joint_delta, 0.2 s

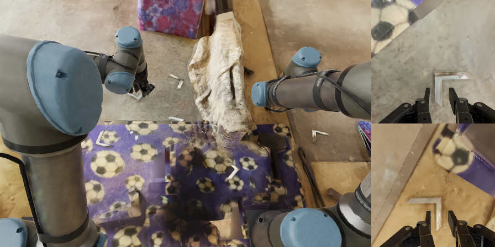R joints -86 -114 -123 -31 89 152, 502 -447 20, 1 -1 -100, -54 84 -2, 32. L joints -101 -122 -107 -37 88 -155, 557 97 30, 4 -1 -100, 59 81 2, 35. Camera -5 -1 872, 44 -9 -89, -4 -100 8

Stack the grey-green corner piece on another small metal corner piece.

R500487498515498500488 L497487496518505496489
